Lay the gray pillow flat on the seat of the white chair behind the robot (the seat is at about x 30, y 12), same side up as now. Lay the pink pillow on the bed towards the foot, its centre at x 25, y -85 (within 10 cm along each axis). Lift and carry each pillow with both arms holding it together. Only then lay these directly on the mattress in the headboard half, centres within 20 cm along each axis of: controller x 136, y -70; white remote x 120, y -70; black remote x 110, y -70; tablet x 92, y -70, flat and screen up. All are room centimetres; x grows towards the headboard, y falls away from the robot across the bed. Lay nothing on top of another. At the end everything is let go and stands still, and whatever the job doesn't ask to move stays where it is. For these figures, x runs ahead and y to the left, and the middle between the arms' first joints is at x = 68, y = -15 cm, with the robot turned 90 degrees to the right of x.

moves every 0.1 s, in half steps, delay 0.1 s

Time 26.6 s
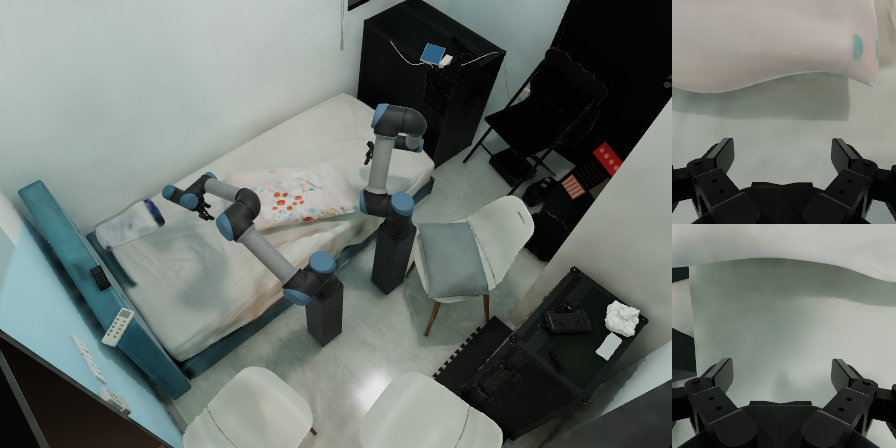C556 R543999722457585469455510589085 L334999641553583516540492409085

R408566484497512501500 L527586561506498507500
R445554476 L541562530
R461540480 L534544518
R485518491 L518520504
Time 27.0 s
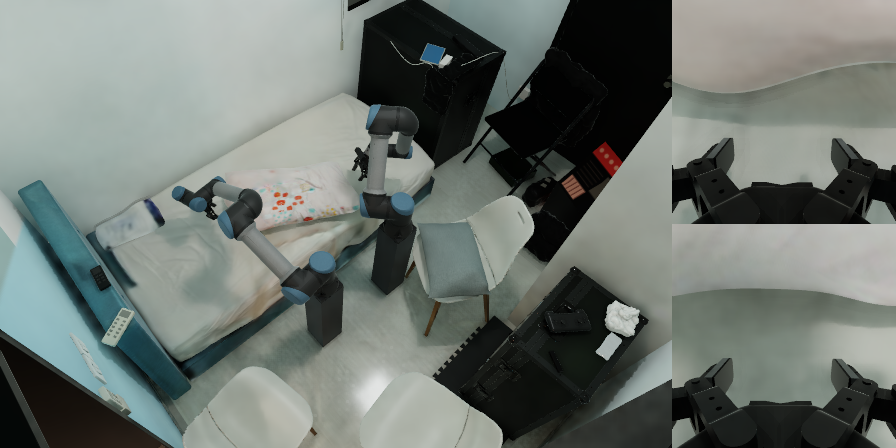C556 R528999720455584471462511592085 L338999651550585519541496409085

R493508497 L507506503
L499496502
L497496501
L497496501
L497496501
L497496501
L497496501
L497496501
L497496501
L497496501
L497496501
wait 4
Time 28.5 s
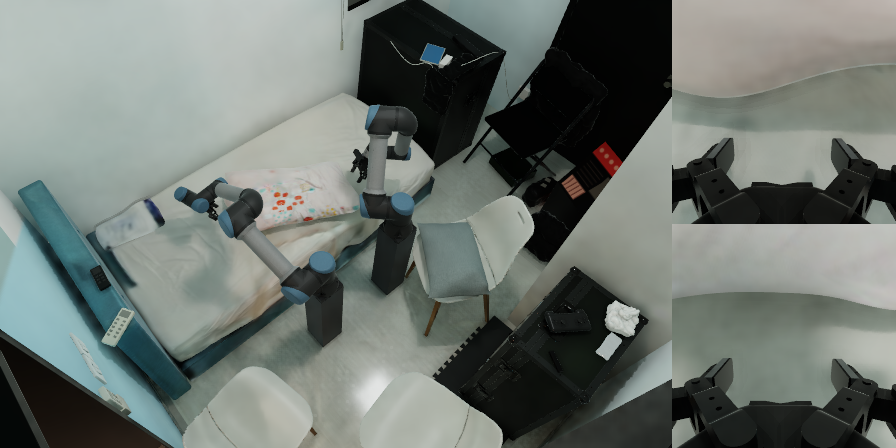C556 R526999719455584471462511592085 L340999652549585519541496409085

R495504497 L506504501
R489508495 L512508503
R474516490 L523516508
R466520484 L530520512
R457522480 L541522512
R455520479 L544520514
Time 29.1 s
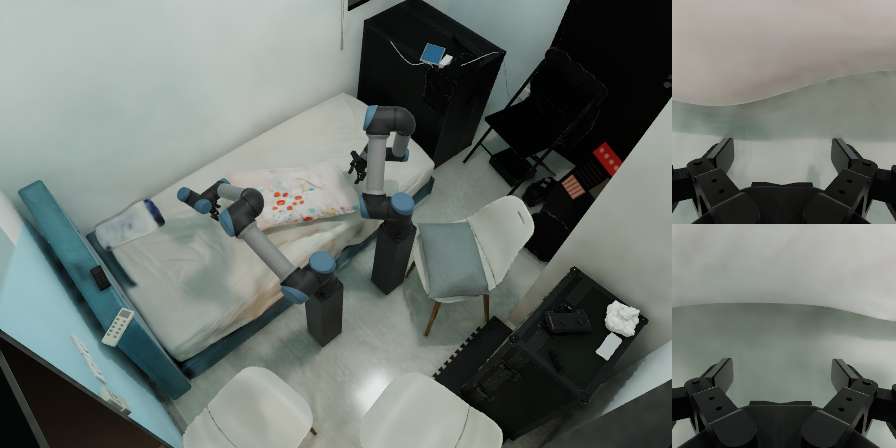C556 R522999718455584472462510592085 L343999653549585519542497409085

R458514480 L542514513
R464510483 L539510512
R469506486 L533506509
R473504487 L530504507
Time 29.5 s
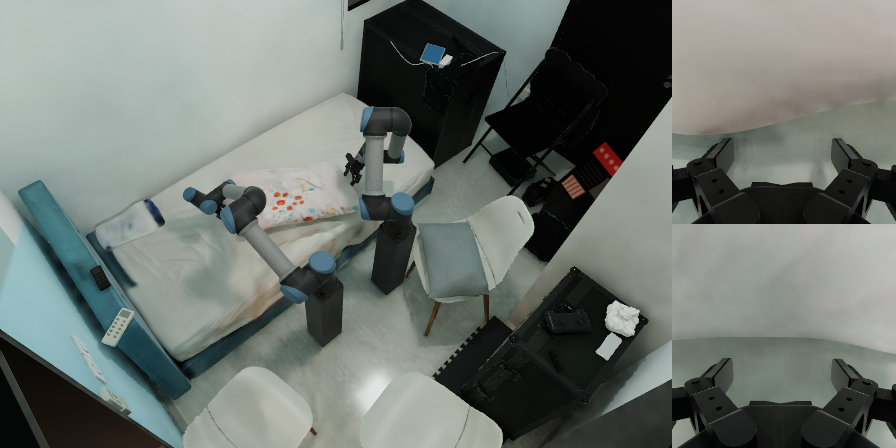C556 R515999715455584472462510592085 L350999655549585519542497409085

R478502490 L523502507
R485502491 L522502506
R486502491 L518502504
R488502492 L518504504
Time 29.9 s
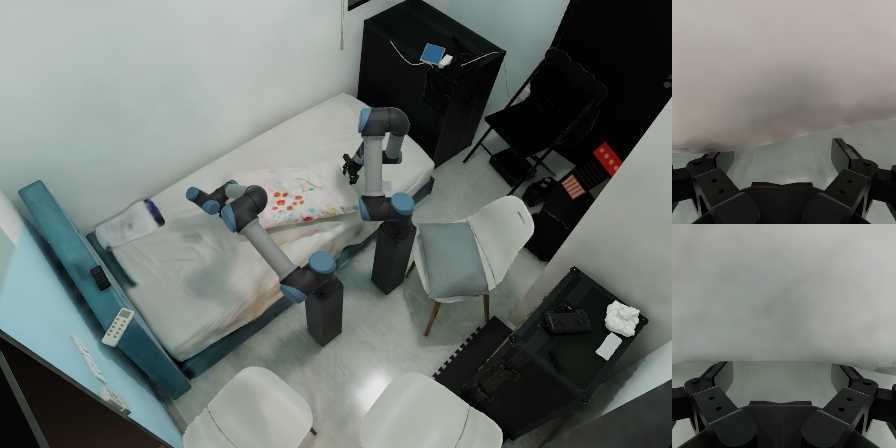C556 R512999714455585472462510592085 L353999656549585520542497409085

R491502491 L515504505
R493502492 L514504504
R493496490 L514500504
R493492490 L514494504
R493478490 L514480504
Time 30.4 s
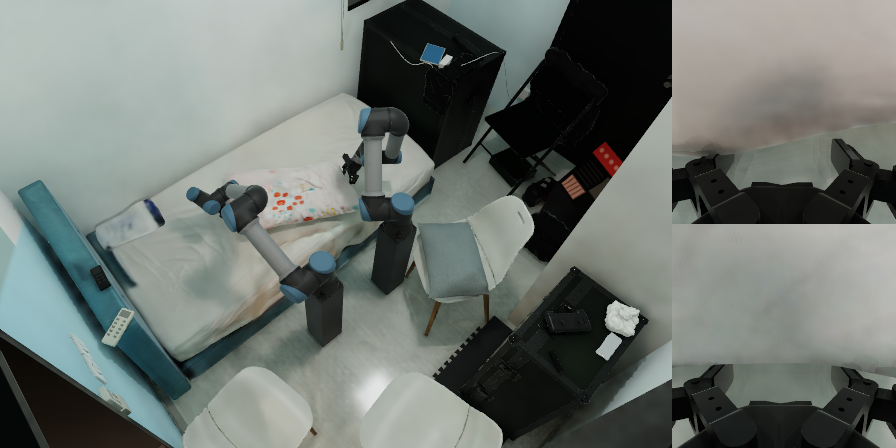C556 R511999714455585472462510592085 L353999656548585520542497409085

R493468492 L515470505
R493460492 L515464505
R493458492 L513464506
R493466492 L513472506
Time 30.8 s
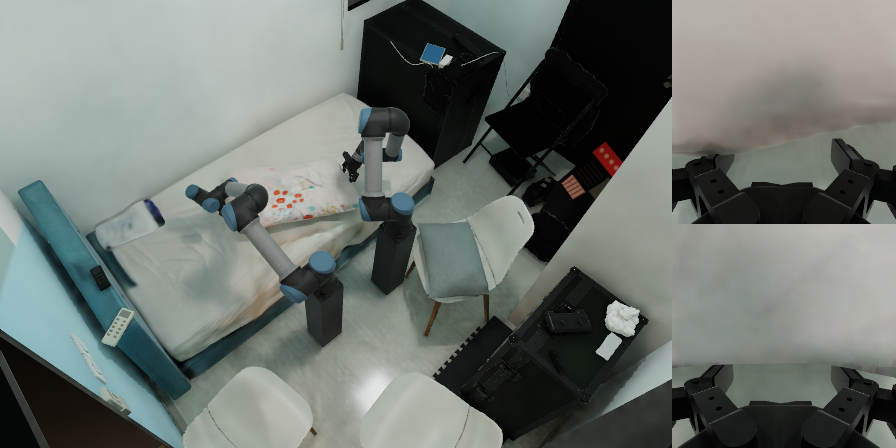C556 R511999714455585472462510592085 L353999655548585520542497409085

R493474492 L513480506
R493488492 L513490506
R493492492 L514498507
R493498492 L515502505
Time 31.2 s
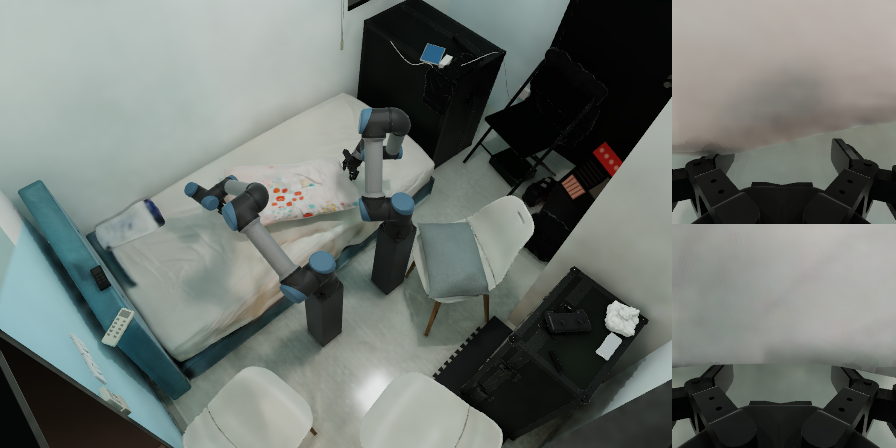C556 R511999714455585472462510592085 L353999655549585520542497409085

R493498492 L514502504
R493498492 L513502506
R493498490 L513502506
R493498490 L513502506
R493498492 L513504506
R493498492 L513504506
R493498492 L513504506
R498488499 L518494513
R506480507 L522486519
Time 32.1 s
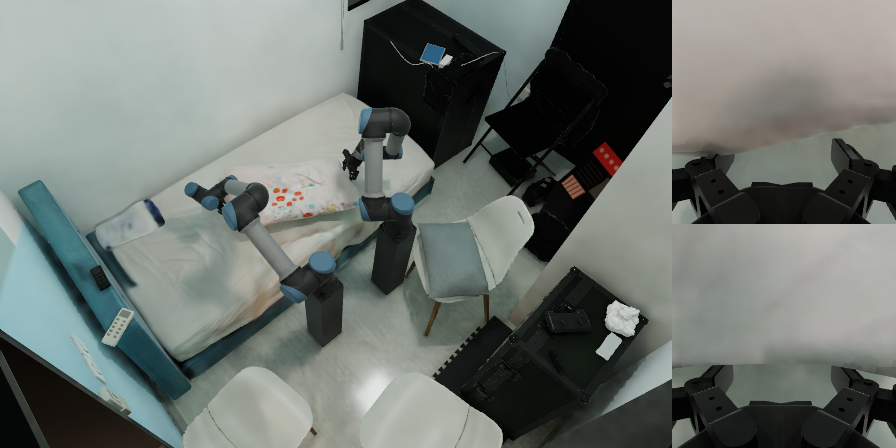C556 R511999714455585472462510592085 L353999655548585520542497409085

R524466529 L539470540
R538458546 L549464556
R559456576 L573460585
R573458594 L585464602
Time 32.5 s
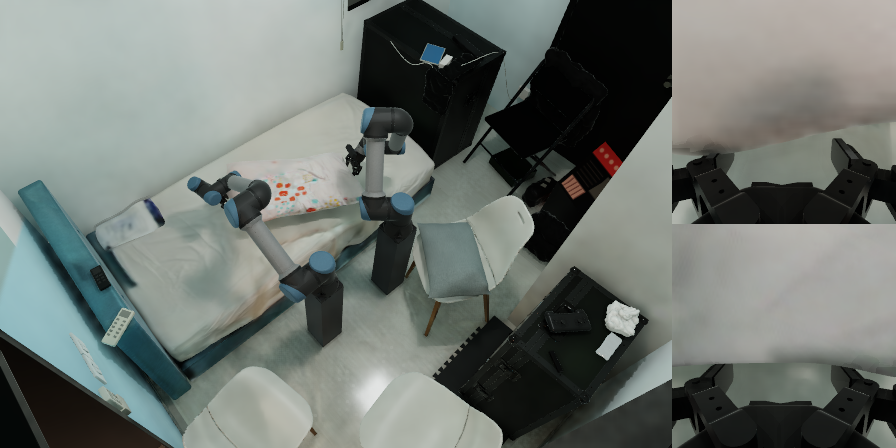C556 R517999721455584471462511592085 L358999662549585519542497409085

R585470611 L599472619
R589480612 L600482622
R590494615 L602492625
R590498615 L603502624
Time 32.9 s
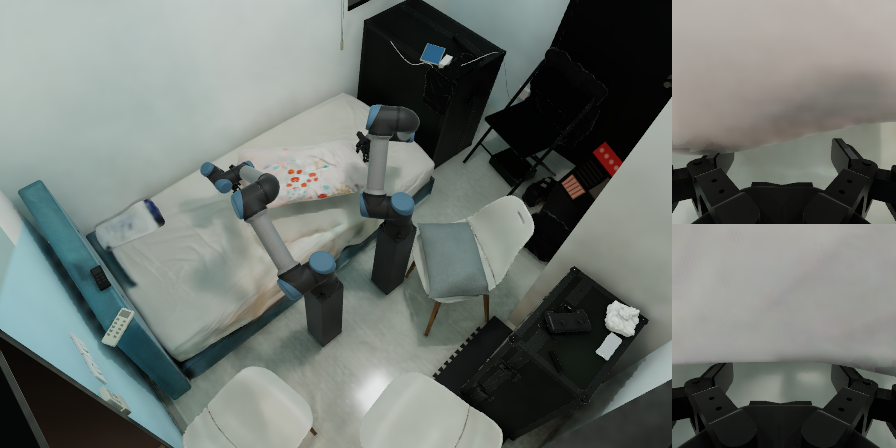C556 R533999741455585472462510592085 L374999683549585519542497409085

R590508615 L603512624
R590514615 L603520624
R589524612 L602530621
R589530612 L601536618
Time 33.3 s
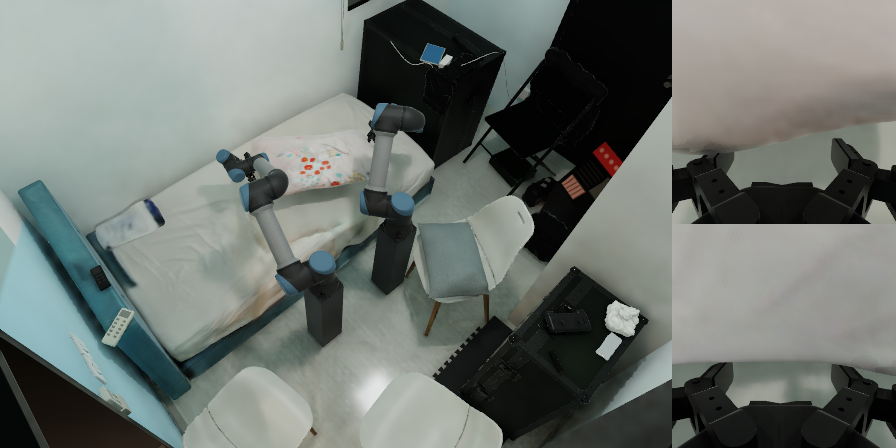C556 R550999763455585472462510592085 L391999705549585520542497409085

R581544604 L596550611
R578554598 L592560605
R558560574 L573570580
R544562556 L559570563
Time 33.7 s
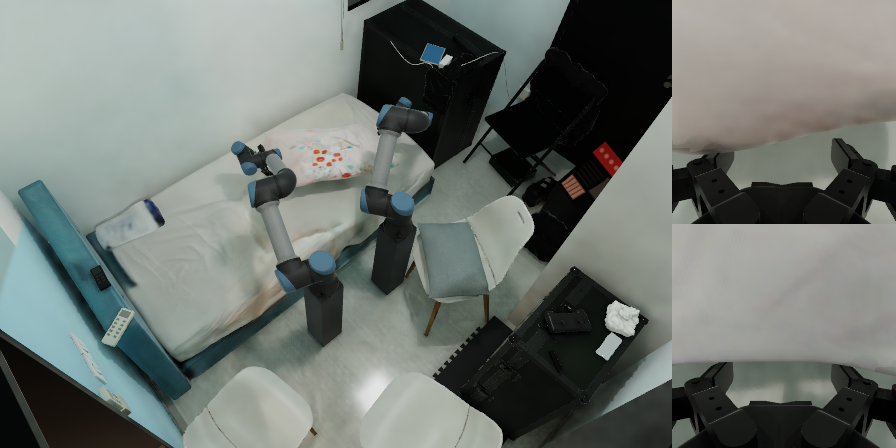C556 R565999783455585472462510592085 L406999724549585520542497409085

R523556531 L538564536
R515552520 L530558525
R505540504 L520548509
R501534503 L516542508
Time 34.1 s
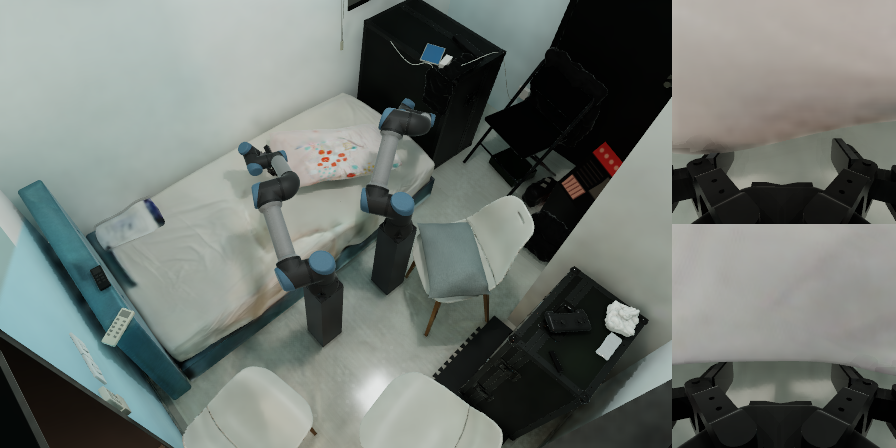C556 R570999789455585472462510592085 L411999731549585520542497409085

R499524497 L514530502
R496518498 L514524504
R497510496 L513516501
R495508496 L513514501
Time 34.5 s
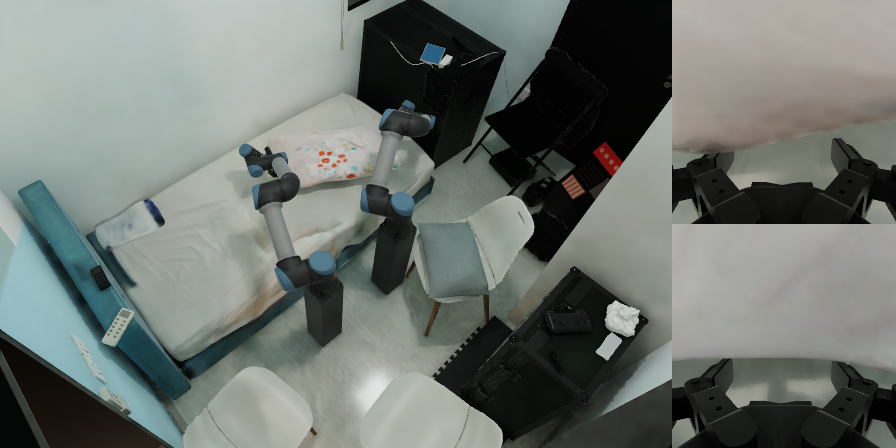C556 R571999790455585472462510592085 L412999732549585520542497409085

R495506496 L513512500
R495506496 L513512500
R495506496 L512512499
R495504496 L512512499
R495504496 L512512499
R495502496 L509510500
